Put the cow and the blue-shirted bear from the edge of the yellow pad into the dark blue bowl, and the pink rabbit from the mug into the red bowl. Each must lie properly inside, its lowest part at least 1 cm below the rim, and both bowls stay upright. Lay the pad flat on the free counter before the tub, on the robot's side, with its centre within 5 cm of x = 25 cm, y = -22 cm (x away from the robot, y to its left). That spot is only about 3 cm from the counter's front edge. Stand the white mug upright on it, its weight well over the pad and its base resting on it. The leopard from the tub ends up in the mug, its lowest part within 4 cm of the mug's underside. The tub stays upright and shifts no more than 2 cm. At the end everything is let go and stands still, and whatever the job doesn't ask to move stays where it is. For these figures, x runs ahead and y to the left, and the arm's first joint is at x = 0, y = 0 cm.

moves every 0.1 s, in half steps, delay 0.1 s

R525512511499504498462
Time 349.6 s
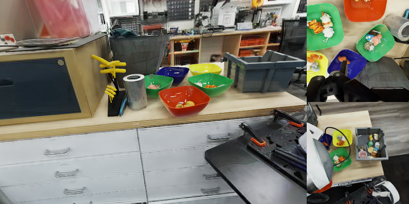C528 R546495430470594513408474472088e630431319

R551524523498506494462
R574534531497510492465
R587540536497510490475
R591542538497510490484
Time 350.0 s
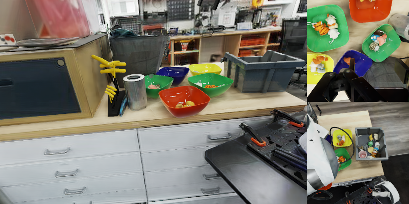C528 R554499433473595513406476477057e630431319

R590540536497508490493
R588540537497508490500
R588540537497508490500
R588540537497508490500
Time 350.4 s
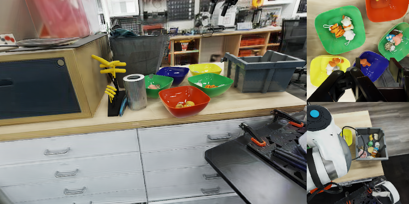C528 R567505438478597512404480483050e629430321

R590540539497508490500
R590540539499508488500
R588540540499508488500
R586542541499508488500
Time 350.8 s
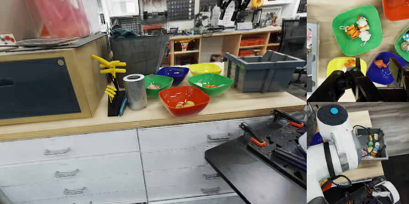C528 R580511443483598510402484489050e628430323

R586542544500508490500
R586542544500508490500
R589542545500508490500
R589540545499508488500
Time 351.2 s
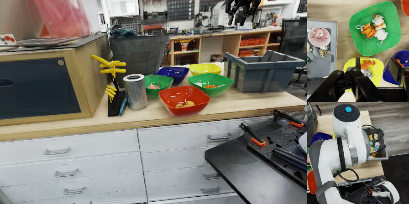C528 R592517448488599509401489495050e627429327

R589540545499508488500
R587538546499508488500
R587538549499508488500
R588536550497508490500
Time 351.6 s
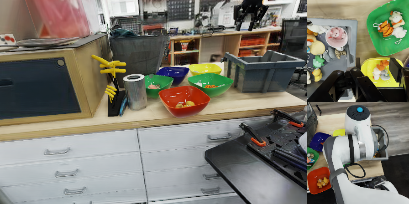C528 R605524453494599508400493501050e626429332

R587534553497508490500
R588534555499508488500
R590534556499508488500
R588536555499508488500
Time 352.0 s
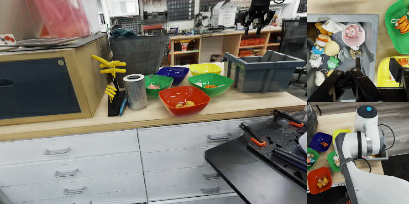C528 R617530457498600506400498507050e625429339

R588538555499508488500
R590538553499508488500
R587544553496508488500
R585550550496508488500
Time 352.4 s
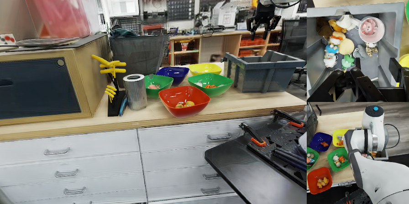C528 R629537462503600504401502512050e625430347

R582556549498508487500
R576566544498508487500
R570572539498510487500
R564576535497510485500
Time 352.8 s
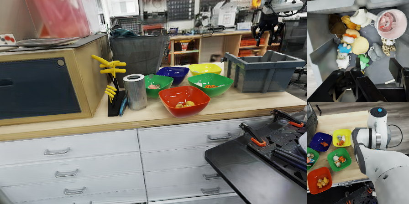C528 R640546466508600502402507517050e624432356

R557580531497512485500
R549584527498512487500
R543584526498514487500
R534560523500510490500
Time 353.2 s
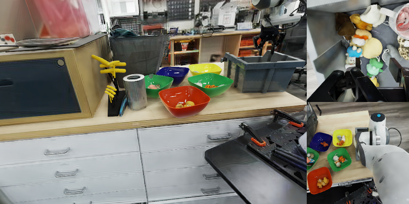C528 R646559467513599498403513522050e624435365

R530552521500508490500
R526544519500508490500
R523542515501508492500
R520538515501506492500
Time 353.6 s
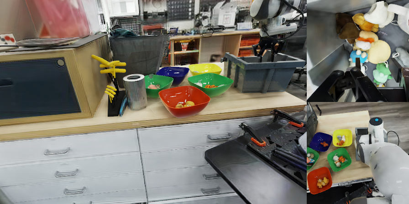C528 R648568468516599496405516525050e623438371

R520534515501506492500
R519528516503504493500
R516522516503504493500
R516518516503504493500
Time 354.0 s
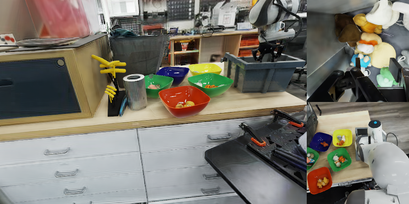C528 R650573468517598496405518527050e623440375

R514510517501504494500
R514508517501504494500
R514510517501502494500
R513510515504502495500
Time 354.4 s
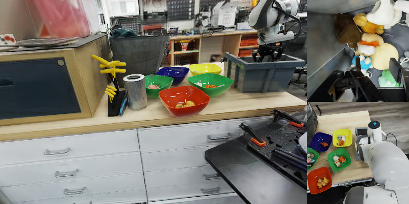C528 R650575468518598495406519528050e622441377

R512508513504502495500
R512502513
R509500513
R509496513
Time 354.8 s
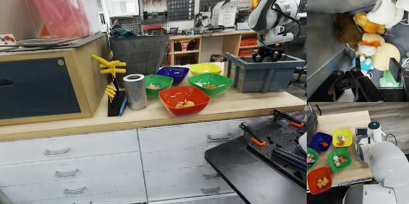C528 R651576468519598495406519528050e622441378

R509496513
R507498510
R503498508
R501500504
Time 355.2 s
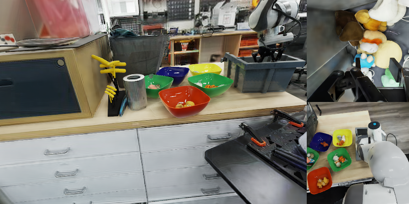C528 R652576469520598496406520529050e622441378

hold
hold
hold
hold
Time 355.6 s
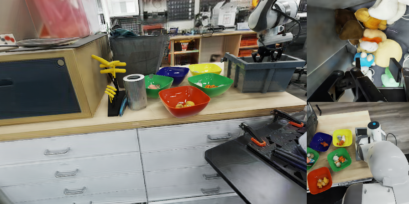C528 R652576469520598496407521529050e622442379

hold
R505530496
R510558493
R511572492
R513588488
R515596487
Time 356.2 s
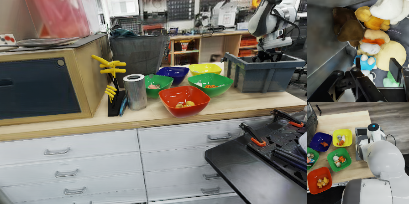C528 R653584469521598496407522528050e622445383

R513576488
R510552490
R503530493
R499510498
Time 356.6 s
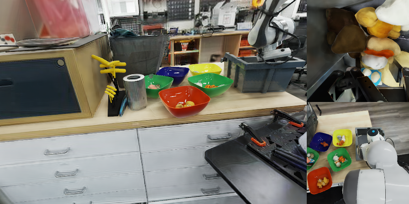C528 R655594468522597496407523528050e622449388

hold
hold
R496500498
R496500498
R496500498
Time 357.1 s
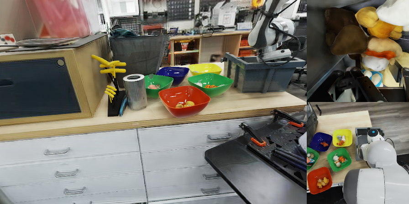C528 R656594468522597496407522529050e622450389

R494500499498502504460
R494500499498500504460
R496498498497498502460
R498500494498498501463
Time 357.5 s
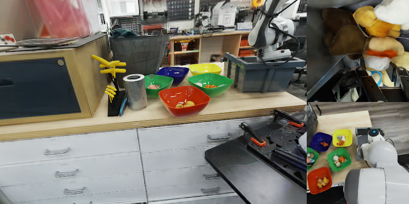C528 R655595468520598496407521530033e622450389

R499498496497498500468
R499498496497498500468
R499498496497500500468
R499498496
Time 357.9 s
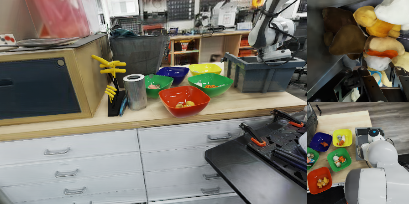C528 R655595468520598496407520529033e622450389

R499498496
R499498496
R499498496
R494476499
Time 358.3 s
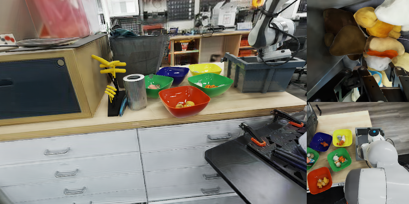C528 R655595468520598495407521529033e622449389

R488454501
R481420504
R477394506
R472366505
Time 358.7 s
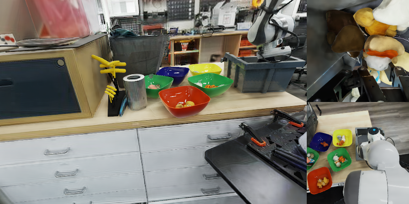C528 R653588468520598494406521529033e622446384

R472348503
R470340502503498498490
R468338503
R456348507506492501490
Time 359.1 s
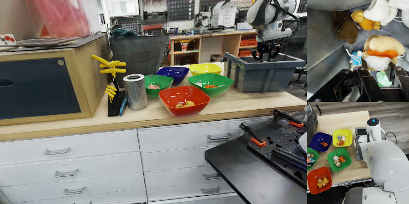C528 R647566470518598495406519528033e622439373

R443358514507486503490
R451398513507486503490
R461434511504488502490
R482470506503492500490
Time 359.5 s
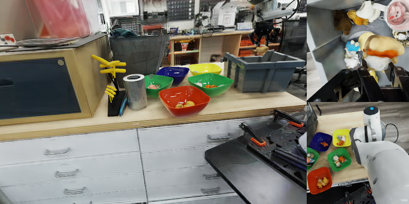C528 R639547471516599498404516523033e622434363

R495492506
R502502506
R502502506
R502502506
